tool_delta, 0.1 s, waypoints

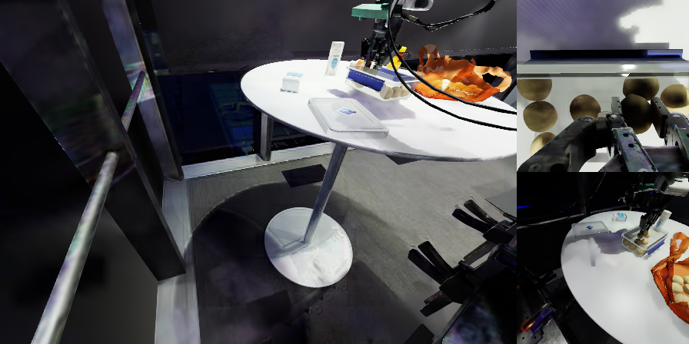R 388 168 760, -2 100 0, -36 0 93, 33. Camera 226, 3 64 77, 100 -4 0

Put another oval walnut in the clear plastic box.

R497498503501498499467
